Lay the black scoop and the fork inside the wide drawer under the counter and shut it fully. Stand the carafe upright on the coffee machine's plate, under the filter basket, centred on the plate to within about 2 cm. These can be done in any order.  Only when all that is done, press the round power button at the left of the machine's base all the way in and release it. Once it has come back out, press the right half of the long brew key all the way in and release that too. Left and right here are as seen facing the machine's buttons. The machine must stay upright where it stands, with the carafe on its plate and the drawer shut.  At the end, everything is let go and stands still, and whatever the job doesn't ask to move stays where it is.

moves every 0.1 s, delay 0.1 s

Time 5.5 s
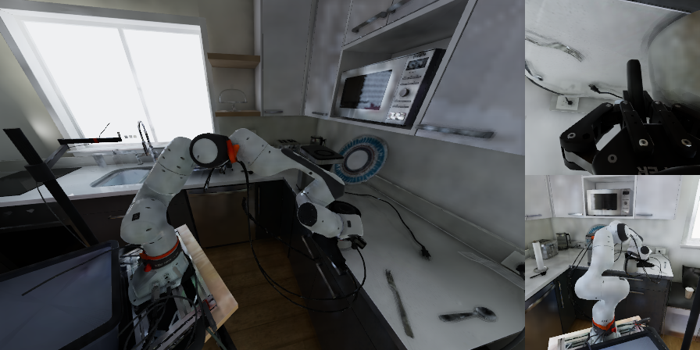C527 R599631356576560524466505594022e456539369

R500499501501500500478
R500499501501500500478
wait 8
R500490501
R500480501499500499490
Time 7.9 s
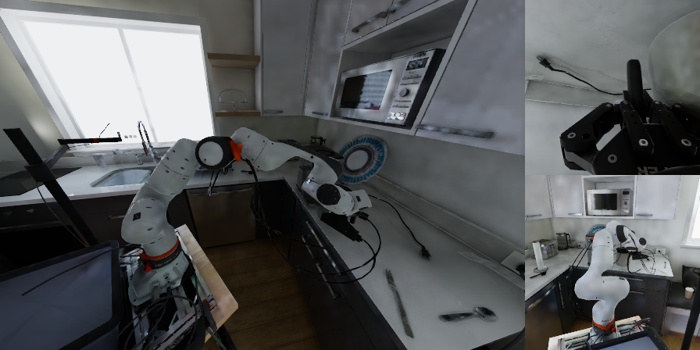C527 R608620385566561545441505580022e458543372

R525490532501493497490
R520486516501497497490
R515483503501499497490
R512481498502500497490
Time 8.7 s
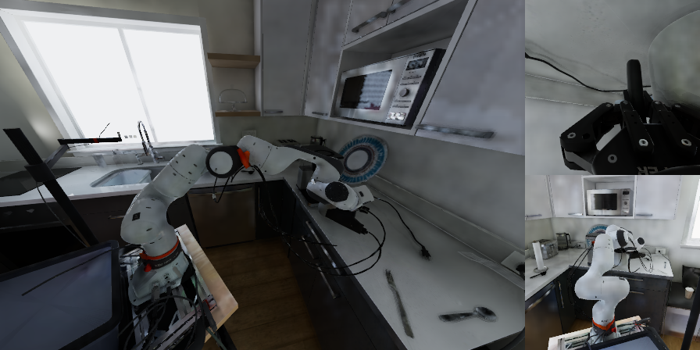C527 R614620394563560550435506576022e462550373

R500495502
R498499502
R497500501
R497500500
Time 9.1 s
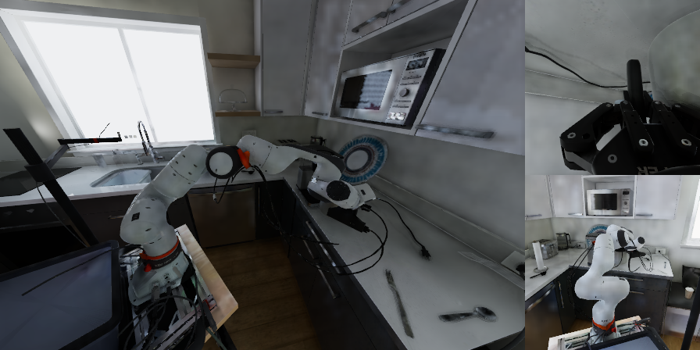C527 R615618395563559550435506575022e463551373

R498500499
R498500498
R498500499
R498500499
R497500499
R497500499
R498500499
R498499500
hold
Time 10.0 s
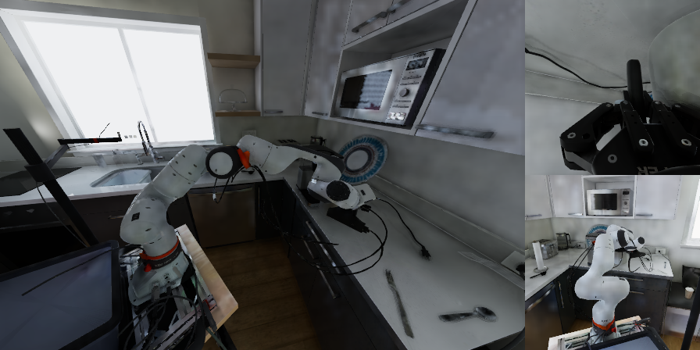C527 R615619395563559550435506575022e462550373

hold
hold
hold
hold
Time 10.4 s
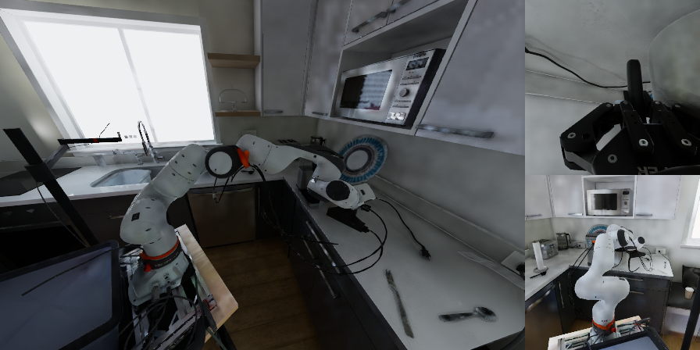C527 R615618395563559551435505575022e462550373

hold
R493502507500500501490
R485504515
R483504525
R484503533500501500490
R488502538
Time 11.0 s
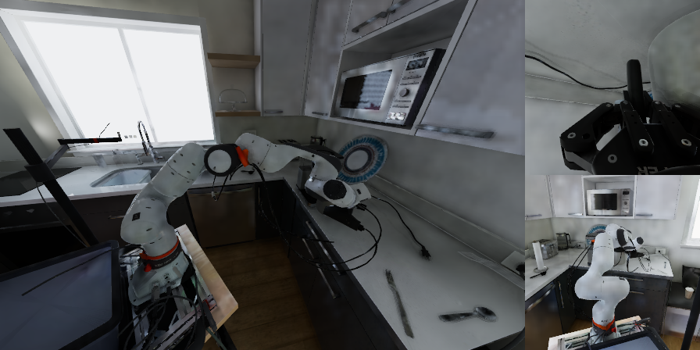C527 R611619400562559552434503575022e461548374

R491502540
R494502539
R496501537
R498500536
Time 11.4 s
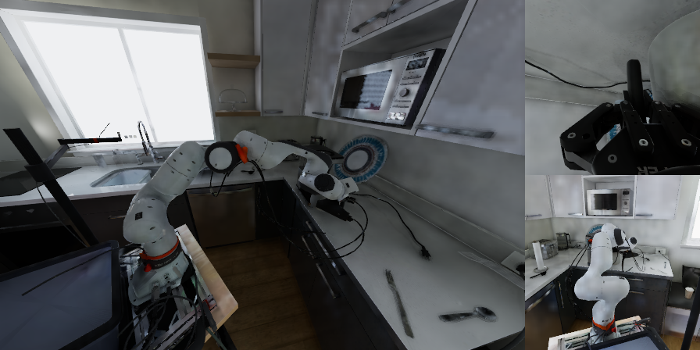C527 R607620413561560552433504574022e458547379

R500500536500503500490
R501500536
R503500537500503499490
R506500536500503498490
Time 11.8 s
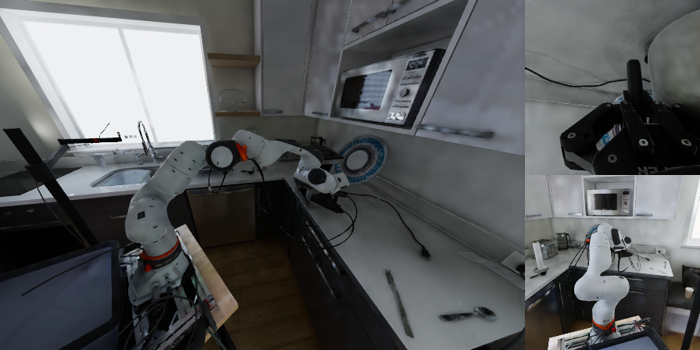C527 R603620427560560553433503574022e456547383

R508500533500503498490
R511500528499503498490
R513501523499503498490
R515502514499503497490
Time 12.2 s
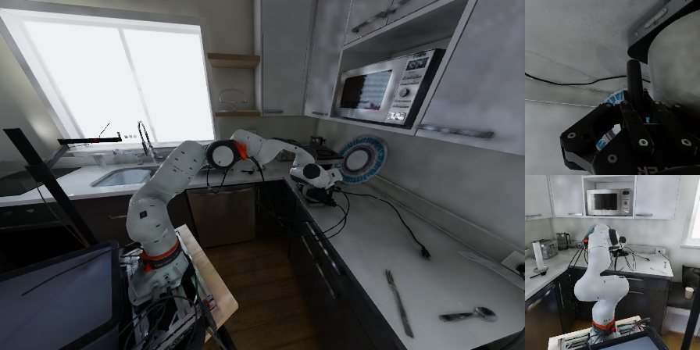C527 R601620436560560553433502574022e455548386

R516502507499503497490
R516502502499503497490
R516502500499503497490
R516501499499503497490
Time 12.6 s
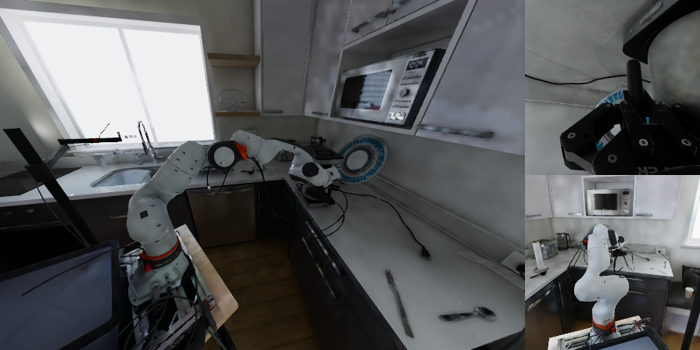C527 R601620439560560553433502574022e455550388

R516501500499503497490
R514501500499503498490
R512499501
R508496502
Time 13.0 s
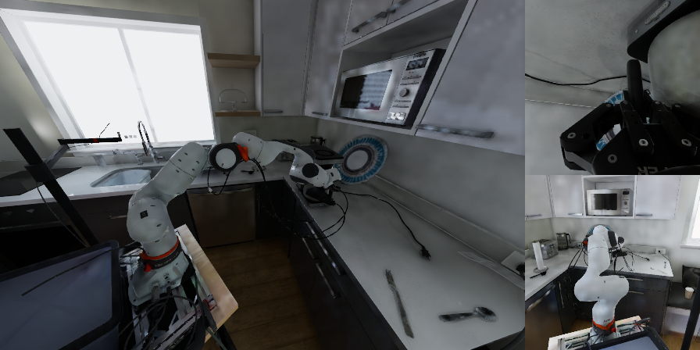C527 R604621438562560551435503576022e456552388

R504497502
R501497502
R499498501
R498498500
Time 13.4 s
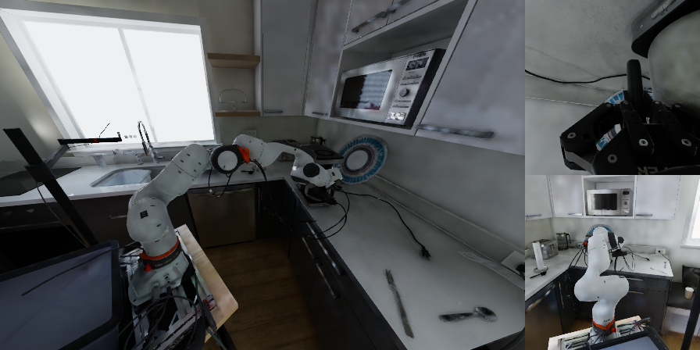C527 R606620439563559550435505576022e457554389

R497499500
R497500500
R497500499
R497500499
R497500498
R497500498
R497500499
R497504499
R496508500499500500490
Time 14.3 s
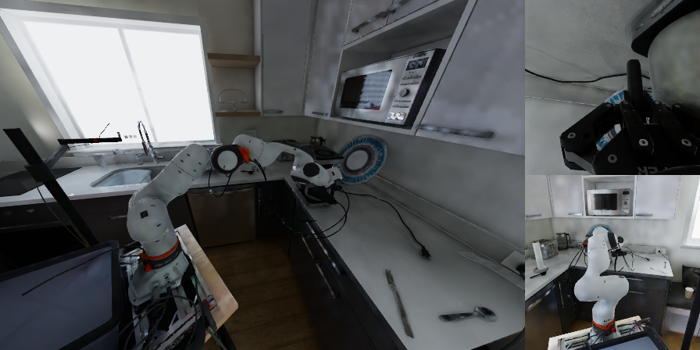C527 R606621439563560550435505576022e457554389

R495512502
R494516504
R494516503
R494516503
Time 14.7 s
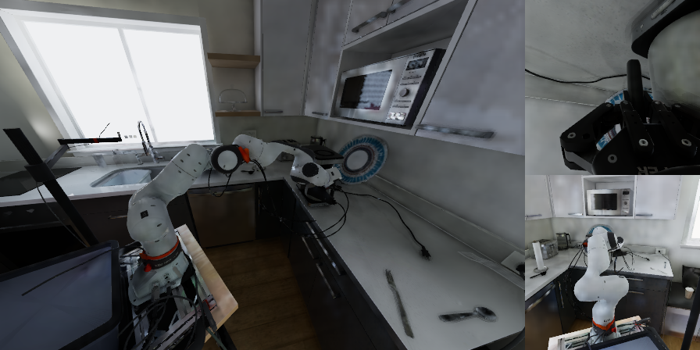C527 R606621439564559549436505577022e457554389

R494516502
R494516502
R494516502499498500514
R495516502499497501507
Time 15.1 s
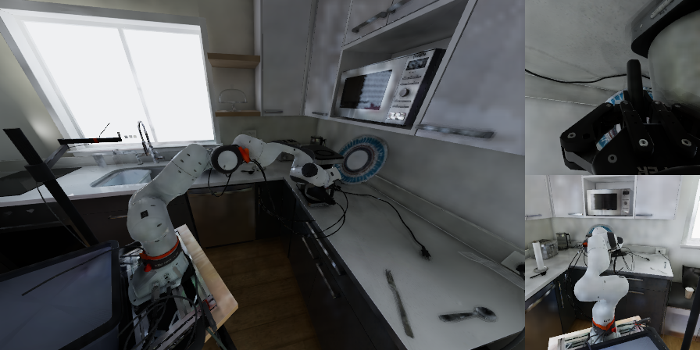C527 R606621439564559549437505577022e457554389

R495516501499498501507
R496514499
R500506497
R502501498
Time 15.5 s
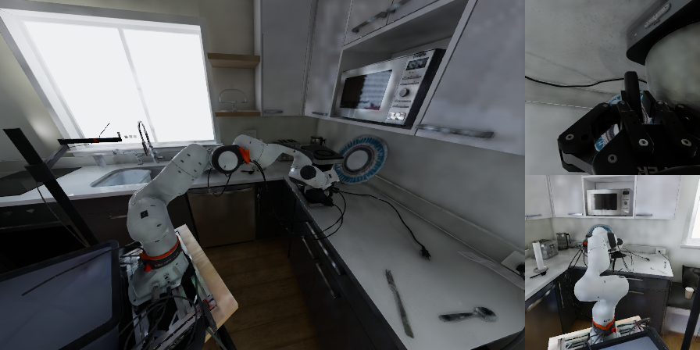C527 R603625440563560550435505576028e457554390

R503499499
R503498499
R503498499
R503498500
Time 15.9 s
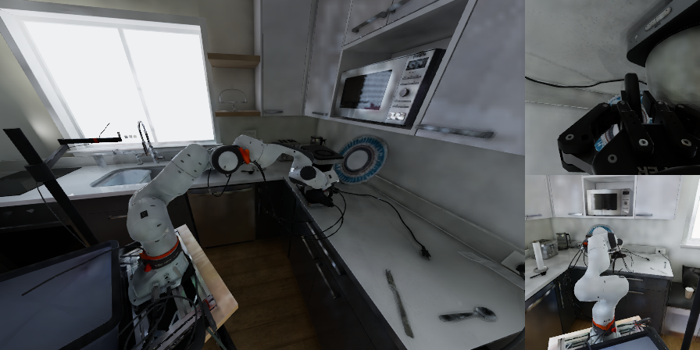C527 R603625440563560550435505576028e457554389

R495496494500499500507
R487494488500499500507
R476484481500499500506
R466474475
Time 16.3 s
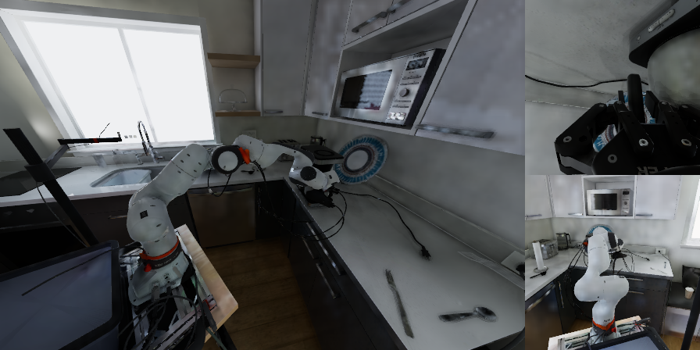C527 R603625437563560549435507576036e456551388

R457462471
R450455469
R457465477
R465478485
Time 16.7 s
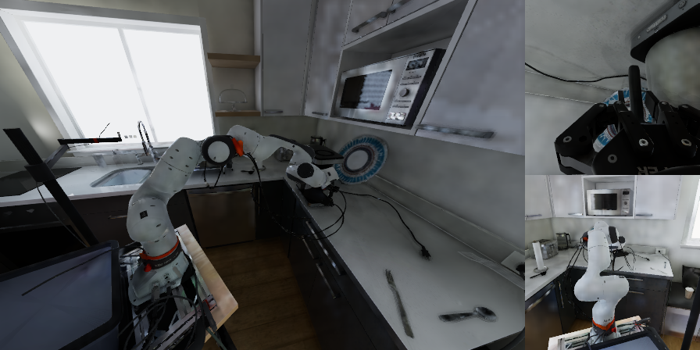C527 R597616431564559550435507575036e451542385

R474493493
R482502497
R487505498
R491503498
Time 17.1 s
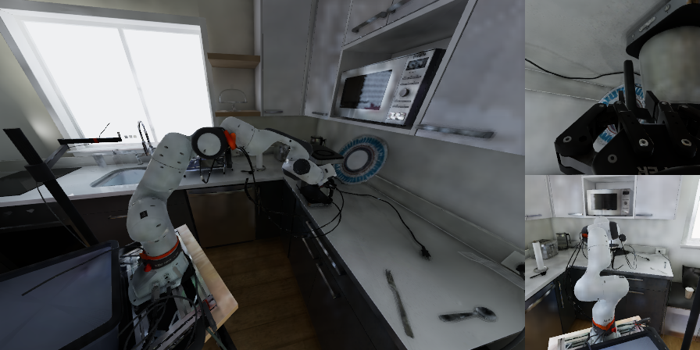C527 R592612428563559551434506575036e446535382

R493499498
R496496498
R498495498
R500496498
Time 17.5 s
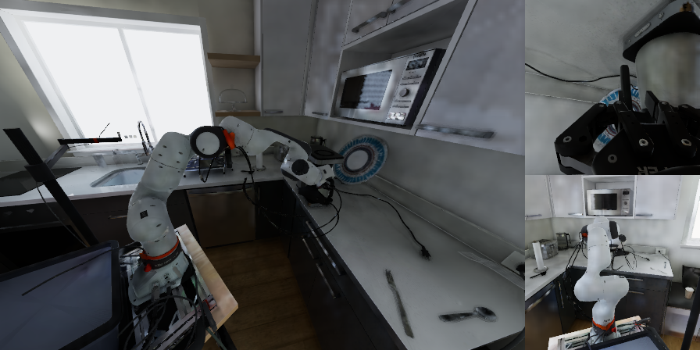C527 R589613428562560551434505575036e446534381

R501499498
R502501499
R502502499
R502502499
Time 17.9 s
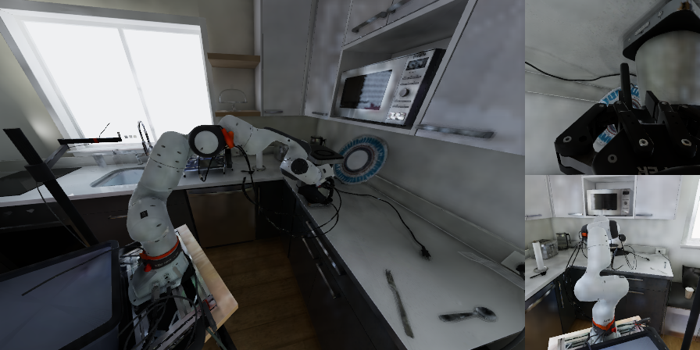C527 R589612428562560550434505575036e445533381

R502501500
R502501500
R502501500
R502501500
R502501500
R502501500
R486516490514509507500
R470531479528518514500
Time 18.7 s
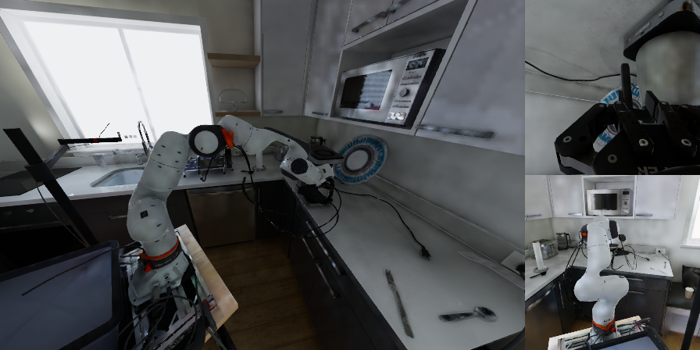C527 R589612427563559551436502577036e445533381

R456545469538524520500
R447547464543525523500
R446544464546525523495
R447541465548525522495
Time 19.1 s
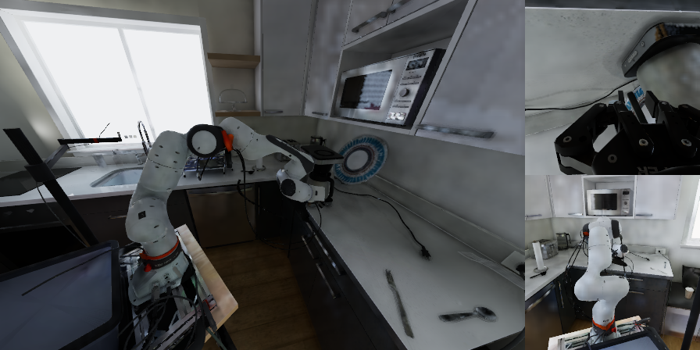C527 R577631417566553553465459584035e445531377

R451543466548526522500
R455546467549527523500
R463551468548528524500
R472555470548528523500
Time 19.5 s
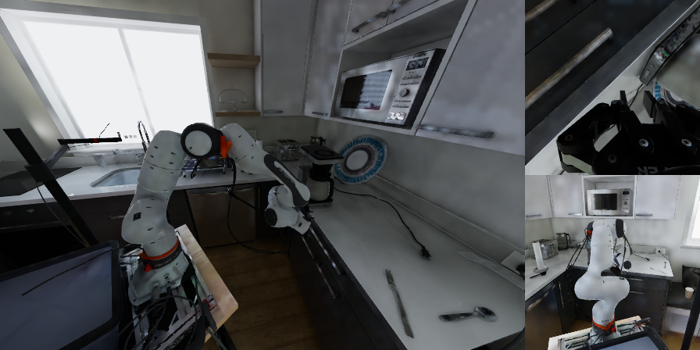C527 R566647406571545555498425566030e447530371

R485562472548528523500
R494569473548529522500
R502549483535520515500
R505527493522512508500
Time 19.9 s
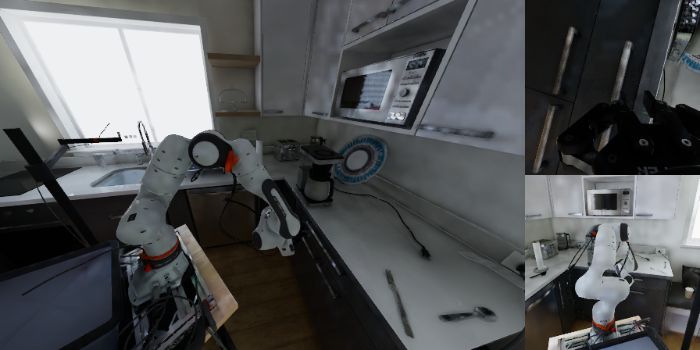C527 R558666396577539551531408524030e454536368

R509506502513505503500
R511492507509502501500
R511488508508501500500
R509489506507501500500
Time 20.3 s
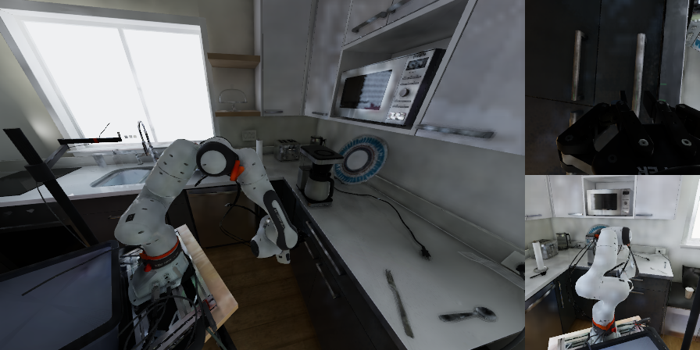C527 R558673394578538549537408513030e458541367

R506492504505501500500
R502495501503500500500
R500498500
hold
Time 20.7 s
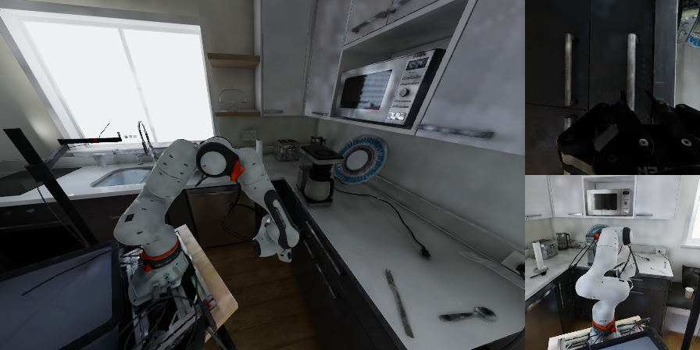C527 R560671395579536550537408507030e458541366

R498500501
R498500502
R498500501
R498500501
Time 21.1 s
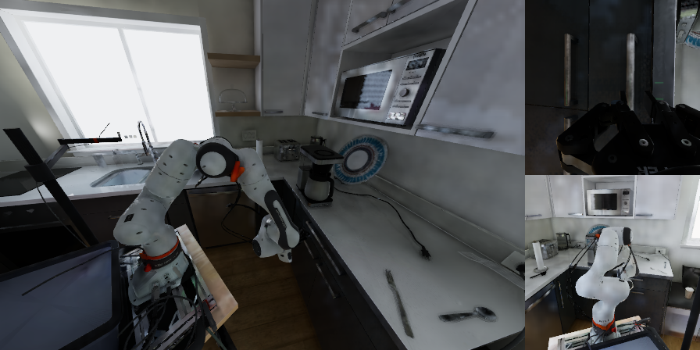C527 R560671395579536550537408507030e459541366

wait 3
R508503505
R517507510
R524511515
R529516517
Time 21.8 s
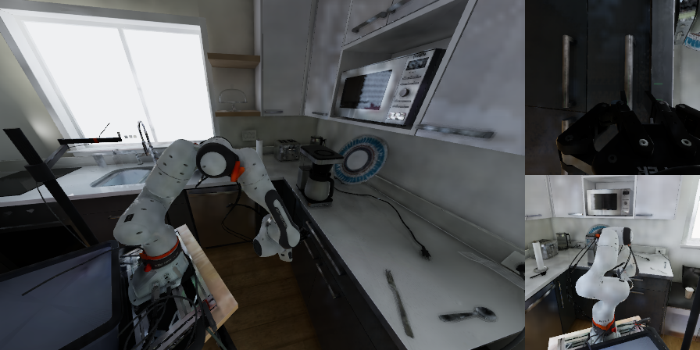C527 R562669397579534551536407507030e459542366

R530522516
R529525515
R527524514498501502500e516529505
R525523513498502502500e515527503
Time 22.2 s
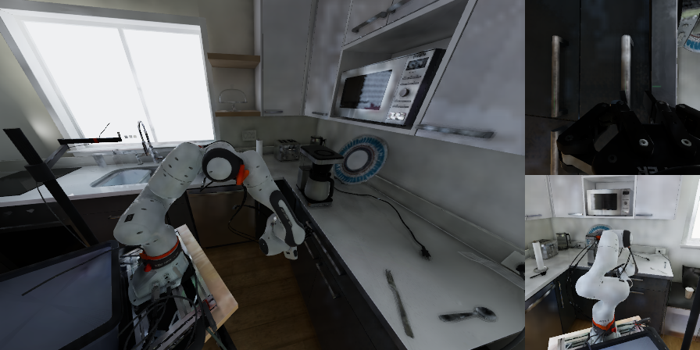C527 R568671401578533552535407506030e462546367

R519519509498502502500
R515516503498502502500
R511514498498503502500
R508512496498503502500
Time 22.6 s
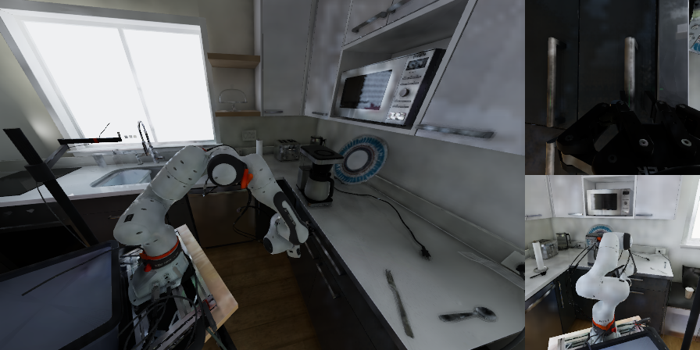C527 R572674404578534553536407507030e464550368

R507511497498503502492
R506511498498502502492
R506510499498502501489
R505507500499501500495
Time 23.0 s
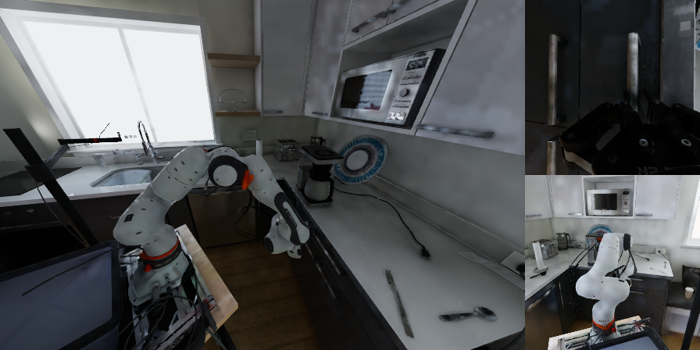C527 R573675404578535552537407507022e464551368

R503505500499501500477
R501503499499500500482
R499503499499500500483
R499503499499500500483
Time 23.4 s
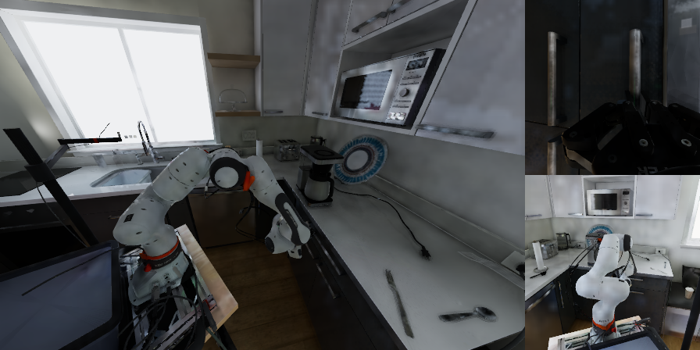C527 R574676404579535551537407507017e465552368

R499503499499500500483
R499503499
R499503499
R499503499
R499503499
R488503497499500501490
R477503495498500503490
R459503491497500509490
R441503487496500515490e481465491
R423504484495499522490e473454490
R410504481494499527490
R402504480494498529490
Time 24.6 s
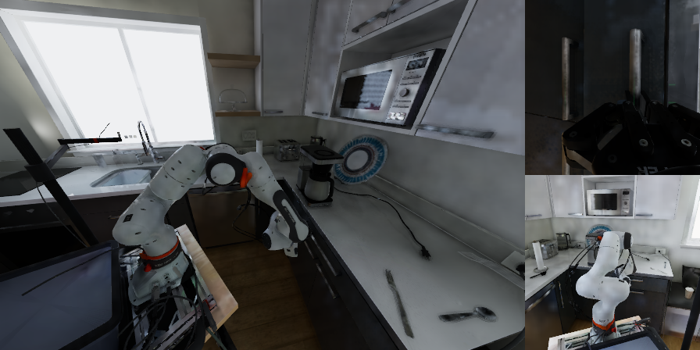C527 R567676402575544549546412509017e462547366

R399505479494498530490
R405505480495499527490
R412505482496499524490
R426504485498499517490
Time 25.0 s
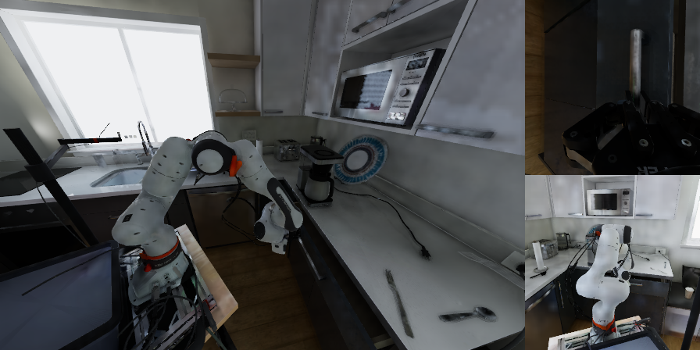C527 R545676398560566546568428514016e454536364

R438504487499499512490
R448504489500499508490
R453504490500499506490
R456504491500499505490
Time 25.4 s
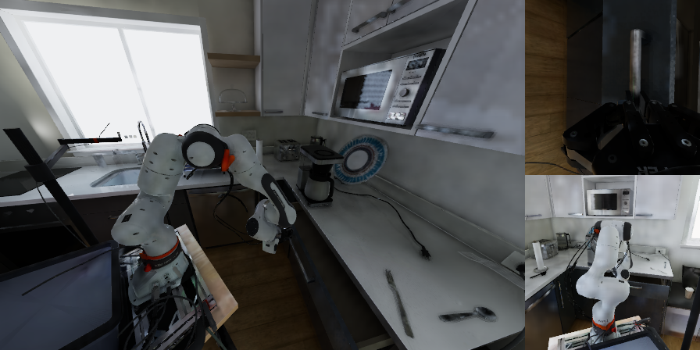C527 R534676396555570545573433515015e450531363

R456504491500499504490
R462504492501499503490
R467504493501499503490
R473504494
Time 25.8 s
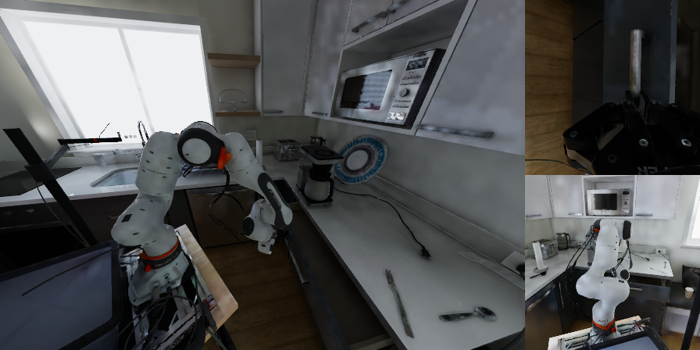C527 R529676395554572545574435515015e448529363

R477504495
R479504496
R479504496
R486504497501499502519
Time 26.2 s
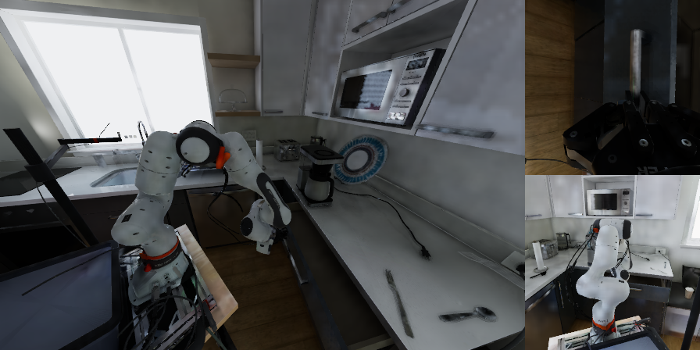C527 R528676394553572545575435515015e447529363

R493504499501499501519
R495504499501500501519
R497502499501500501510
R493490494
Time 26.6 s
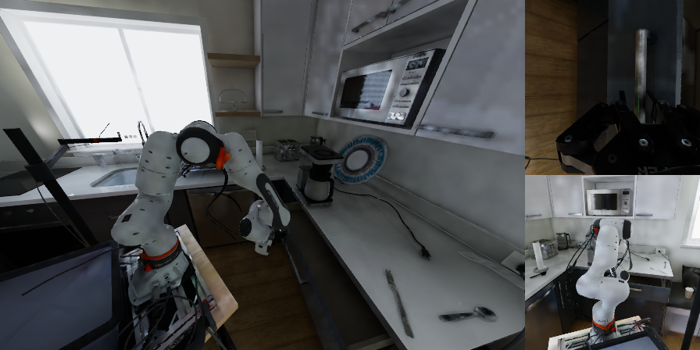C527 R526678394552573544576436515034e447528363

R488479489
R481470483
R475462479
R477466484
